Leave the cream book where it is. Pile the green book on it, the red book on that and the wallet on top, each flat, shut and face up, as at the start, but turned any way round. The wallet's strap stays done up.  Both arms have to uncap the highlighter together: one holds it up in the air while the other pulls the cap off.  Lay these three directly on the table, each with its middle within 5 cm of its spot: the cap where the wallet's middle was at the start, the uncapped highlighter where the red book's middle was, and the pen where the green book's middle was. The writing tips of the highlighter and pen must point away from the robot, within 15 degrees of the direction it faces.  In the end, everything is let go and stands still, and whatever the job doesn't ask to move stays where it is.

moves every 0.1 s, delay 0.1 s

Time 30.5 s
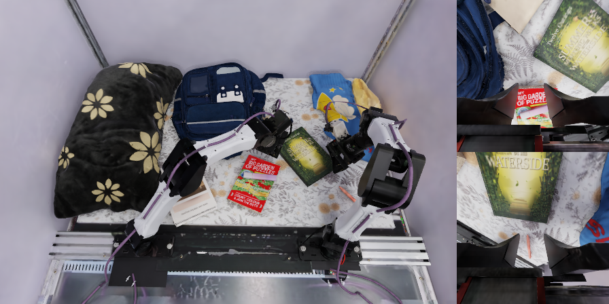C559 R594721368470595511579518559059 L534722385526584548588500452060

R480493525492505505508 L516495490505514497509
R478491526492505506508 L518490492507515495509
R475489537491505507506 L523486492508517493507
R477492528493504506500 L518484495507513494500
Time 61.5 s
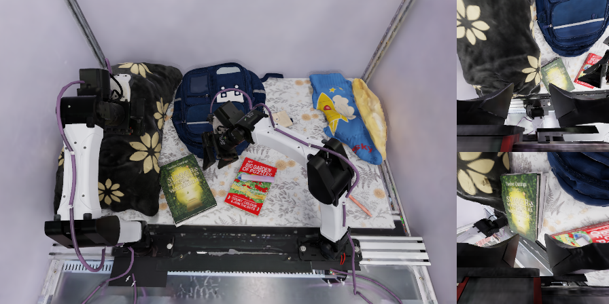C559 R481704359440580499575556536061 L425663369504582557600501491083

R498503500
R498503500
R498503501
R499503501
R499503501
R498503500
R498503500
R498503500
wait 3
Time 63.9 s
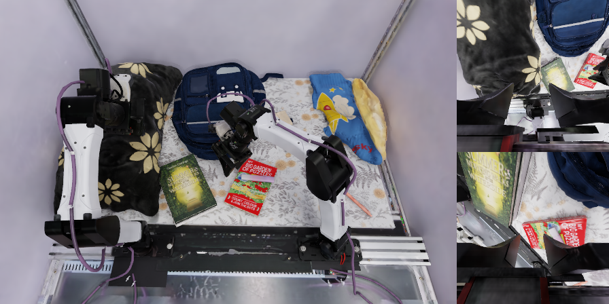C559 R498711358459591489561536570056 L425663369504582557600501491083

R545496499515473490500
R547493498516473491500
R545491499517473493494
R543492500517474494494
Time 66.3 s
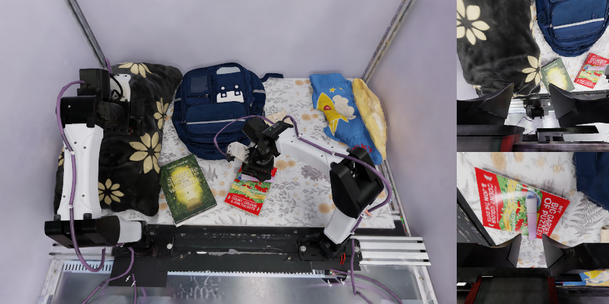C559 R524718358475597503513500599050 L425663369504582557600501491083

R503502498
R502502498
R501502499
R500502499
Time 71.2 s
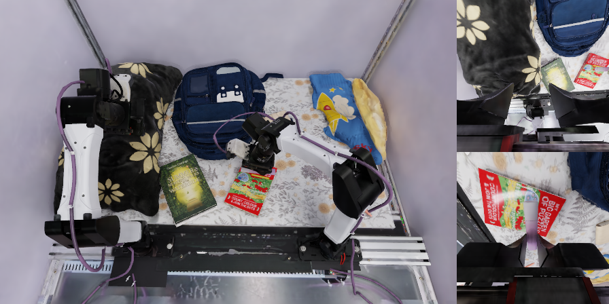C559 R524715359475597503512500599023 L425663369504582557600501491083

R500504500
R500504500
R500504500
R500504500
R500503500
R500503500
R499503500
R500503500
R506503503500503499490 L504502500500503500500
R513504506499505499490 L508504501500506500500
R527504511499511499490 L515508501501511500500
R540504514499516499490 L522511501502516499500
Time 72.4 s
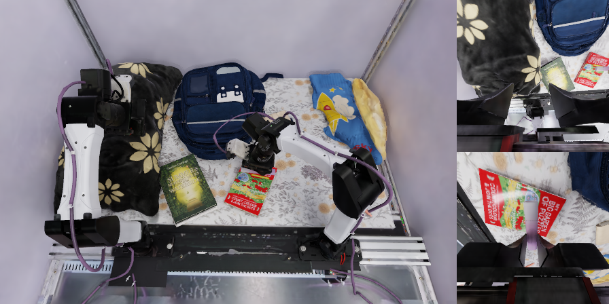C559 R524715359475597503513500599023 L425664369505583556599501490083

R544504515499517499490 L524509502503518499500
R544499515501518500490 L526505502505519498500
R542495516503517501490 L527503503506520498500
R543494516503518501490 L528505503506521497500
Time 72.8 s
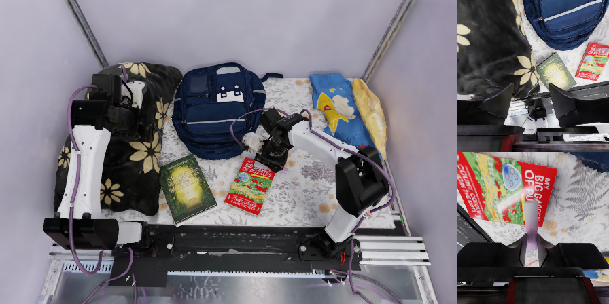C559 R537718364478597504529503596023 L431669369512584553597501476083

R545495516502519501490 L530506503506522497500
R547496517502520500490 L530507504506522497500
R546497515501519500490 L530506504506522497500
R546497514501519500490 L531506503506522496500
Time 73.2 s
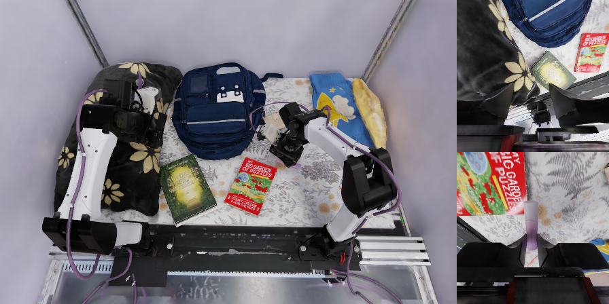C559 R550717369478597509546502589023 L438674368523583551591500459083

R546497515501520500490 L531505503506523496500
R545497515501519500490 L531506502506523496500
R545497516501520500490 L531505502506523496500
R545498518501520500490 L531506502505523496500
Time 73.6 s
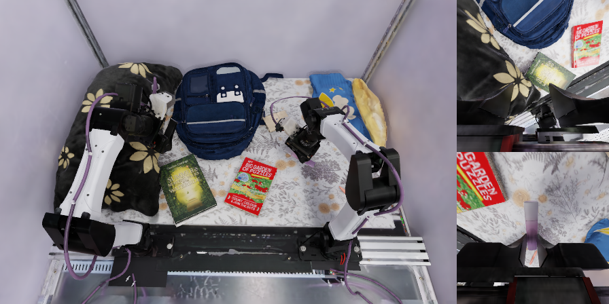C559 R564717373480597513561502579023 L446678368534582547582499443083

R544498520501520500490 L531506502505522495500
R545500522501520499490 L532508503504523495500
R545501523502520499490 L533511503503523495500
R543502521502519499490 L532512503503523496500
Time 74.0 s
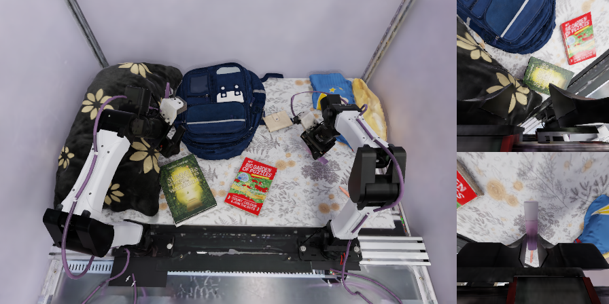C559 R577718377483597516575502566023 L453680368543580542570499429083

R541510520502518499490 L536514502502525495500
R539519519501517499490 L539515501502528495500
R528527515501512498490 L543517500502530494500
R519532512501509498490 L544521498502532494500
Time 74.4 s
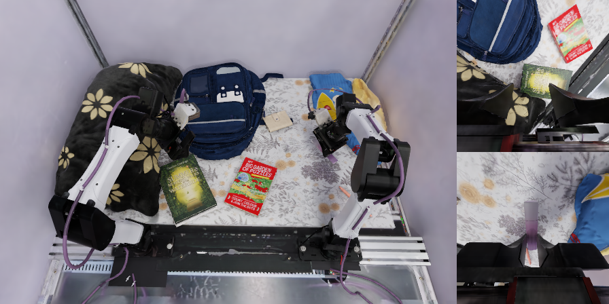C559 R588723381485597518584503554023 L462685369552579531553498415083

R511528508502505498490 L543524495502532495500
R507525503501504498490 L543525494502532495500
R507519501501504498490 L543527492501532496500
R507514501500504498490 L543529491501532496500
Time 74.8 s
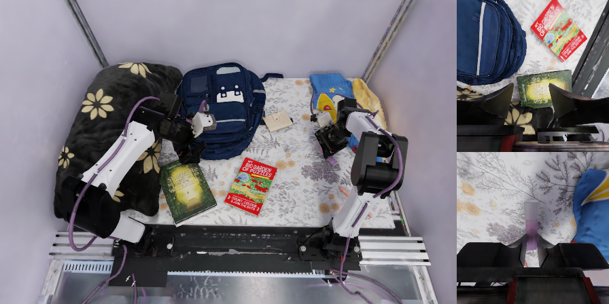C559 R590730384486597520586502551023 L473694367560579515528497404083

R507509500500504498490 L531520492501524496500
R507507499499504498490 L531520491501524496500
R506506497499503499490 L532520490500525496500
R506506495498503499490 L527516492500521496500
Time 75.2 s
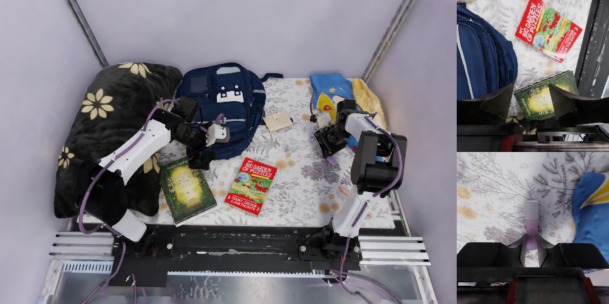C559 R590732385486597522586501551023 L482702366561579501505497400083

R506506494498503499526 L531520491499523496500
R506506494498503499526 L533517492500524495500
R505505495498503499524 L529509495501520494500
R504500497498503499500 L533511494501522494500
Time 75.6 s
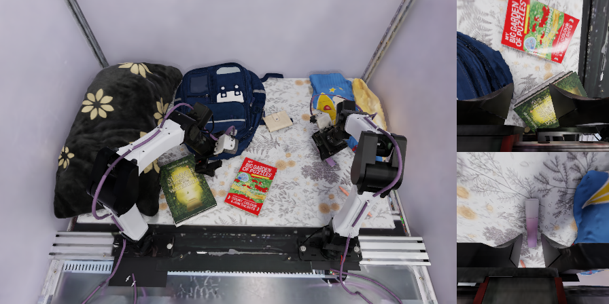C559 R591733384486597521586501550047 L489713362557581485483494402083

R504495499 L532509494501522494500
R502494499 L529503496501519494500
R501485500 L524501496500515494500
R501478500 L517498494499511495500
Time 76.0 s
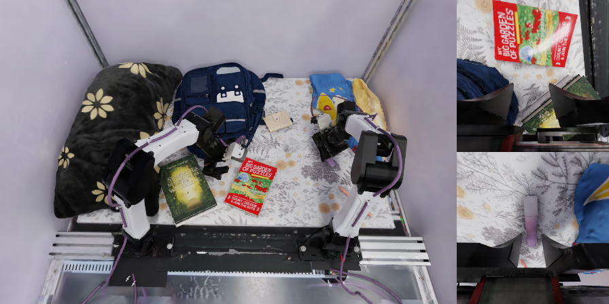C559 R591733384487597521587501549047 L495717362555581478468496405083

R501473501 L514494494499509495500
R501470504 L513494495498508495500
R501473504 L511494494497506495500
R501473503 L509494493496505496500
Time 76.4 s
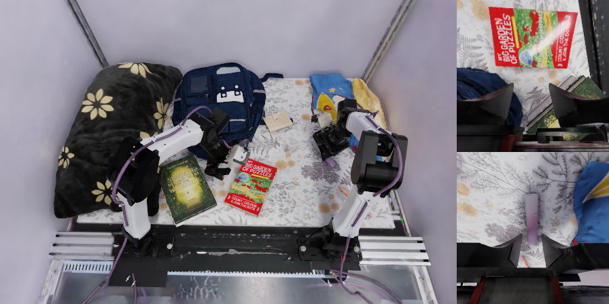C559 R591730383487597518587503548047 L497719362554581477462499407083

R501473502503500499500 L508493493496504496500
R501472503503500499500 L508492493496503496500
R501471504504500499500 L508492493496503496500
R501469505505500499500 L508492492496503496500
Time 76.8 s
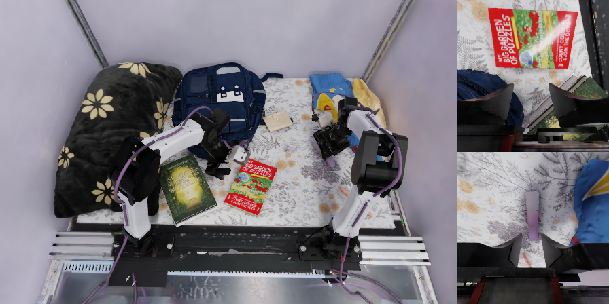C559 R591728383487598516587504548047 L498719362554580476461499408083

R501470505505500499500 L507493493496503496500
R501473505505500499500 L504496494497502498500
R501476505505500499500 L501498496
R501478505504500499500 L499500498
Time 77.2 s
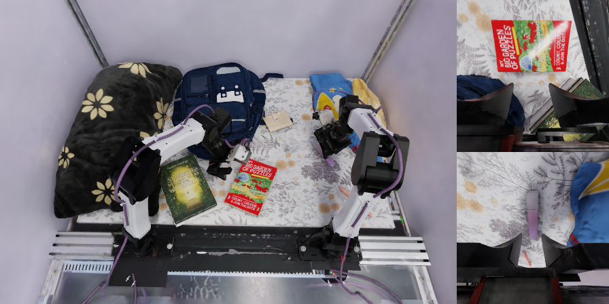C559 R591726383487598517587503548047 L500717361556578473459498409083

R501479504504500499500
R501479505504500499500
R501481505505500499500
R501487503503500499500
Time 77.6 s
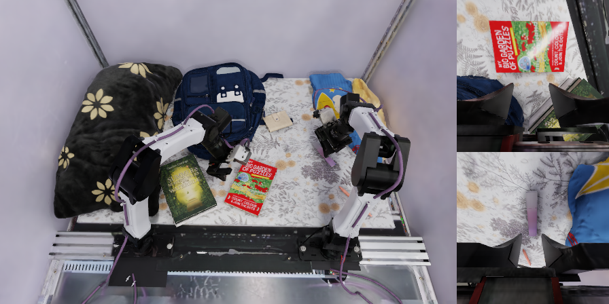C559 R591723384487597519588502548047 L500717360556578472458497409083

R500495500
hold
R500504499
R500504500
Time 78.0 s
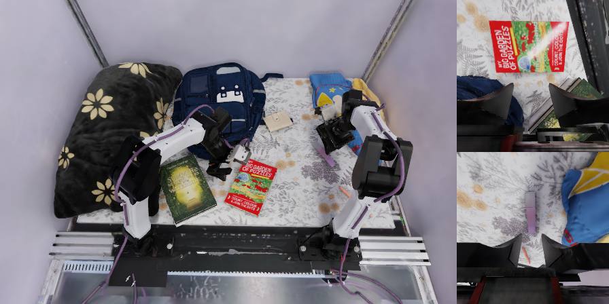C559 R592720384488597521588500548047 L500717360556578472458497409083

R500504500
R500504500
R500504500
R500504500
R500504500
R500504500
R500504500
R500503500
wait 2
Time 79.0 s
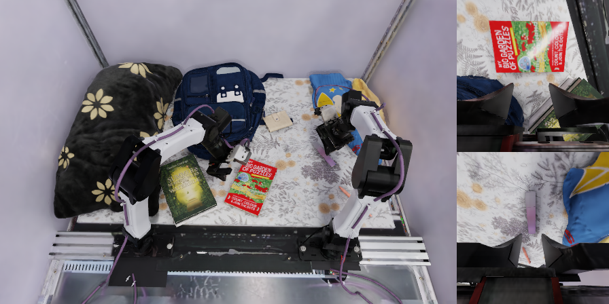C559 R592720384488597520588501548047 L500717360556578472458497409083

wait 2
L501506501501499500494
L502511502501499501494
L502522502501499502493
L503532502
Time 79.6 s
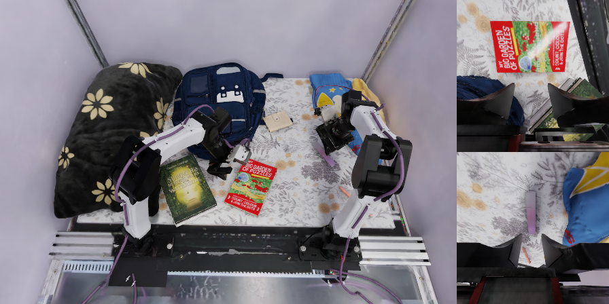C559 R592721384488597520588501548047 L500717361557578473458498409077

L501539500
L499541499499499503500
L498532499
L499523499
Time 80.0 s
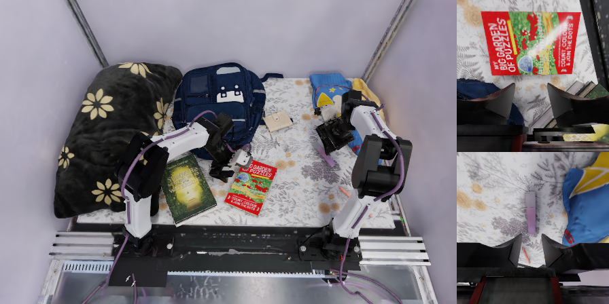C559 R592720384488597520588501548047 L501727361555579472458497409075

L502515498
L504511496
L506511493
L507511491
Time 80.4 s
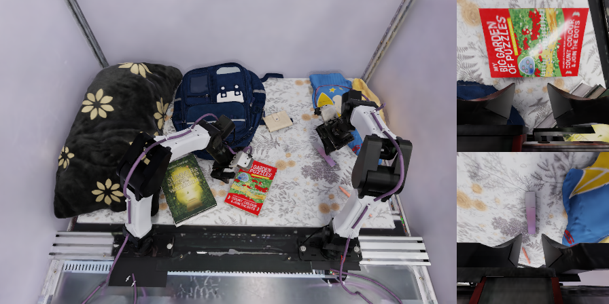C559 R592720384488597520588500548047 L502728362555579473458499409075

R496500494499501502500 L510510488498494499506
R491500489498503504500 L513510486497491498506
R482500477495506508510 L515509483497486496510
R473500465493508511510 L519507480496484494506
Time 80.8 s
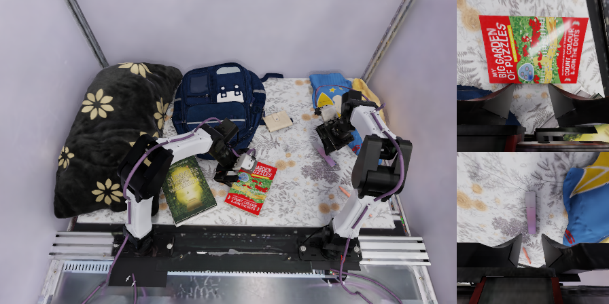C559 R591722383487597519589502546050 L506728360558578476463499407082

R472496464493509512508 L519508478497486493500
R500500500500500500500 L500500500500500500500
R500500500500500500500 L500500500
R502502504 L498501502500504502500
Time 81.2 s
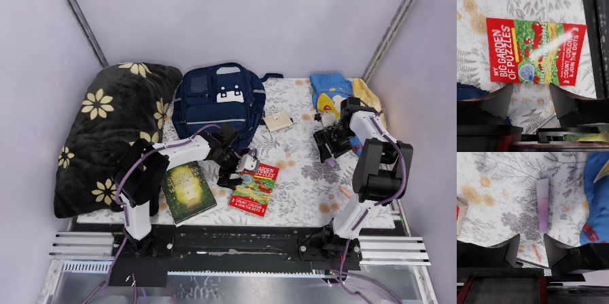C559 R588723377483597515591509540057 L508727357562576479469499405085

L498502500
L497502499
L498502500
hold
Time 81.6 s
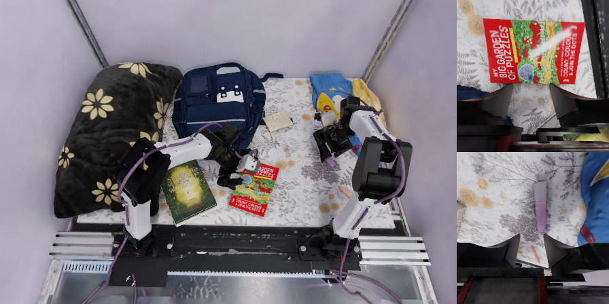C559 R588723378484597516591509541057 L508727357560577478467499406085

hold
hold
hold
hold
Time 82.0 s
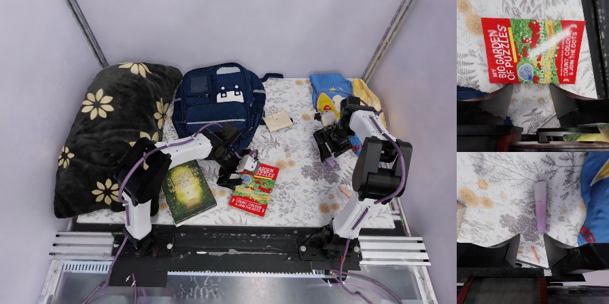C559 R588723378484597516591509541057 L508728357560577477466499406085

hold
R500500498500499500518 L498500501
R500500498500499500518 L495500500499501500500
R500500498500500500513 L493503499499502500500
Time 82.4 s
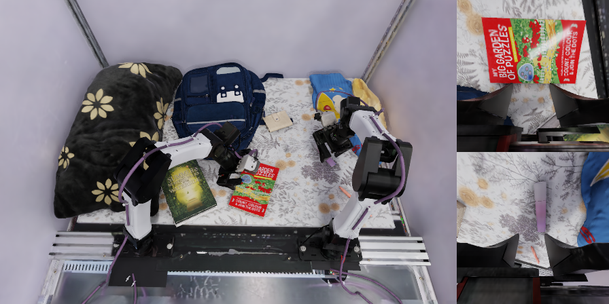C559 R588723378484597516591509541068 L507728357560577477466499406085

L490506498498503500500
L493509496498503500500
L495511494498503500500
R500498501 L500509492497503499500
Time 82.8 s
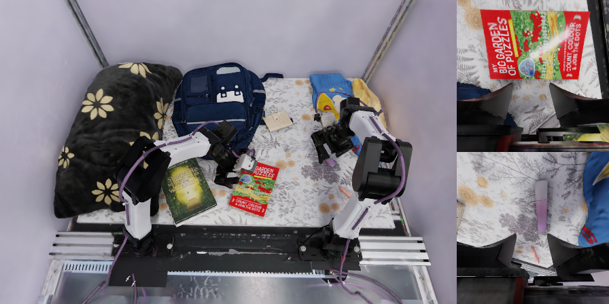C559 R588724377484598515591509541074 L505729359559577477465499406085

R500498501 L504507490497502499500
R500498501 L507506488497501499500
R500498501 L510504487497500498500
R500498501 L511503487497498497500
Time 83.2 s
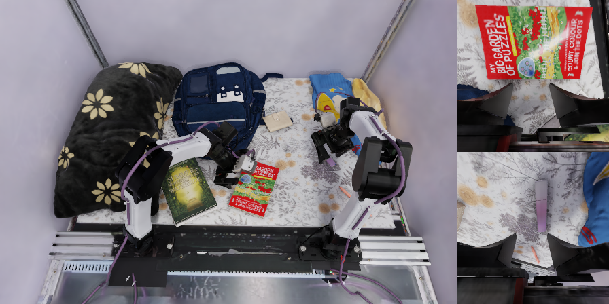C559 R588724377484598515591509541074 L505730359559578477464499407085

L512503486497496496500
L512504485496495496500
L512503483496493495500
L516499484497493494500
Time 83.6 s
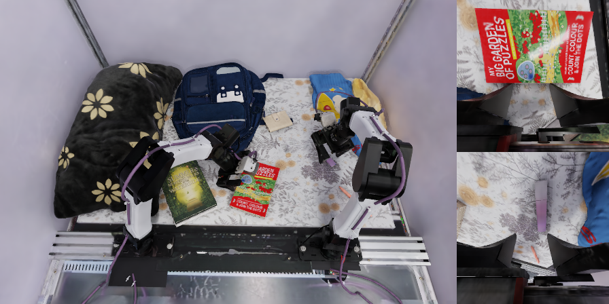C559 R588723377484597515591509541074 L507732357560577478468497405085

L518496484498493493500
L519496484498492493500
L518496484498492493500
L517496485498491493500
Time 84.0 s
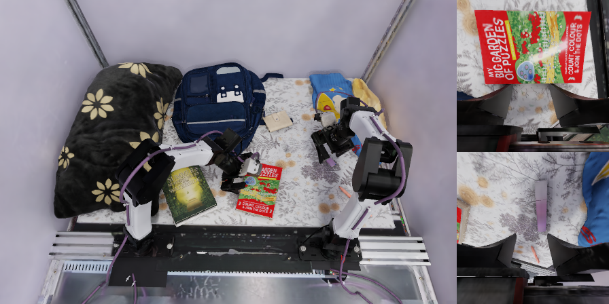C559 R588723377484597515591509541074 L511732355564574480473498404085

L517496486498491493500
R496499496499501501500 L517496486498491493500
R493499491498502503500 L517497487499491493500
R484497479496505507500 L516497487499491494500
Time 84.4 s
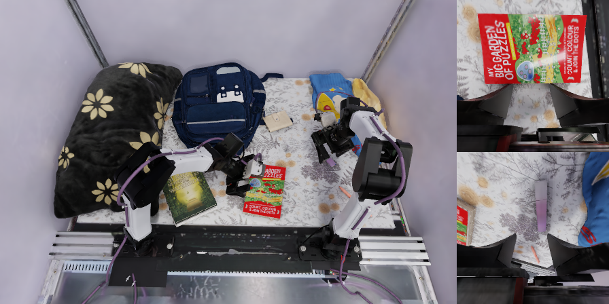C559 R588723377484597516591509541074 L515732352569570484480497402085

R475497467494507510500 L516497488500490494500
R476498470494506510500 L512497490500492495500
R472497468494506512500 L510498491500492495500
R468498467493506514500 L510498492499492495500
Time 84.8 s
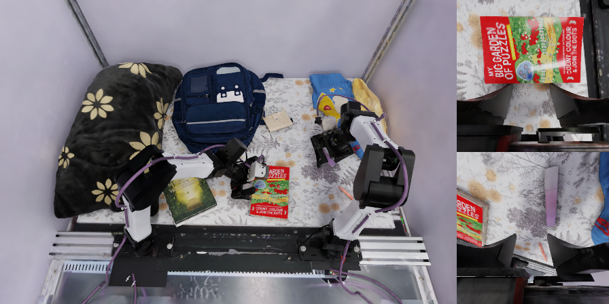C559 R585722371480597515593513535074 L520732350573567488486498401085

R467500464492506514500 L509498492500492496500
R464497461492507516500 L511498491500492495500
R462496460492508517500 L513498490500491495500
R470497468493506514500 L510498492500492495500
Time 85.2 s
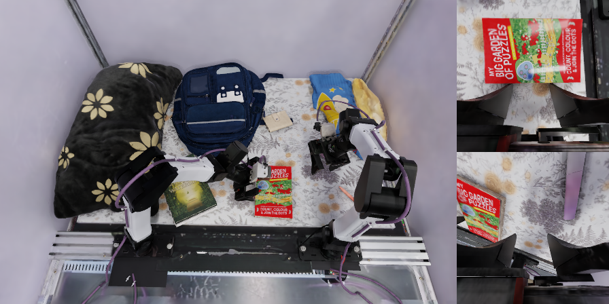C559 R578721362472595513593524528074 L522732349576565492491498400085

R474498474494505512500 L511498492500491495500
R478499481495504510500 L513498492500491494500
R482502485495502508500 L516498492500489493500
R486502489495501507500 L518498492500488493500
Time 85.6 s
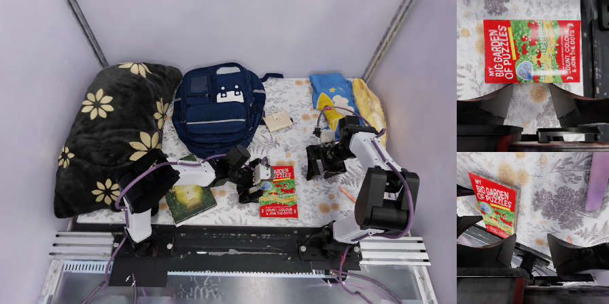C559 R572720355465593513592532522074 L525731348578562497497498400085

R490501494496500505500 L521498493501487492500
R491502494497499505500 L522499495501486491500
R492502494497499504500 L524499497502486490500
R492502494497499504500 L523499499502485490500
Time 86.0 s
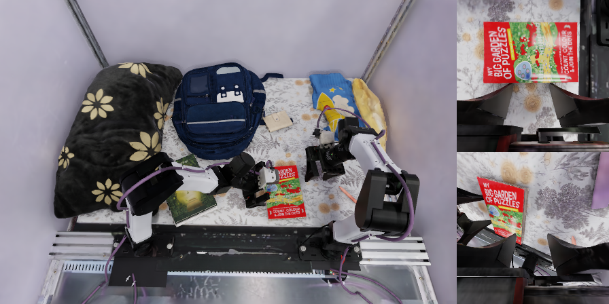C559 R571719355463592513592534521074 L531731345581559504506498400086

R493502494497499503500 L518499500501488491500
R495502495497499503500 L515499501501489492500
R497502496497500502500 L512500502501491493500
R499502498 L512500502501491493500
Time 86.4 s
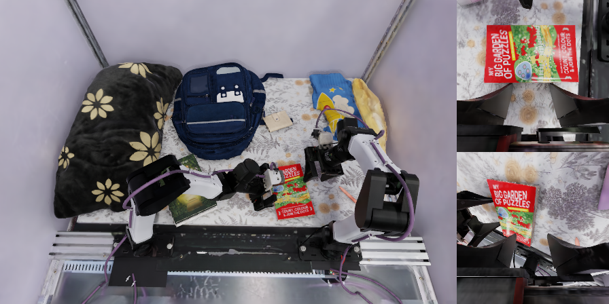C559 R569719354460591512591537521074 L536731345583554511514499401086

R500502499 L511500501501492493500
R501502499 L510500500501493494500
L509500500501494495500
L510500501501495495500
